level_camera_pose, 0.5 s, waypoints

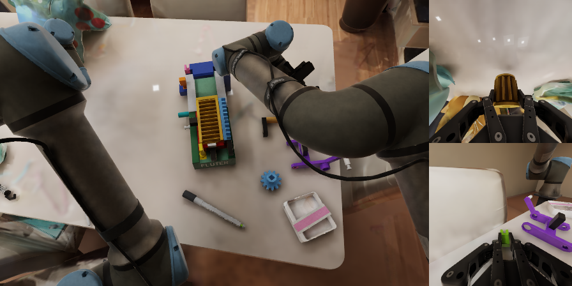R 276 737 462, 63 40 -66, -72 -1 -69, 20. L -690 680 615, -71 71 0, 0 0 -100, 57. Camera 758, -7 88 46, 100 8 0
R569684365563540434428499431020 L328670404429571500500500400057

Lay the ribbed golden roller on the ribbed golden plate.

R569684366563540434428499431035 L328670404429570500500500400017
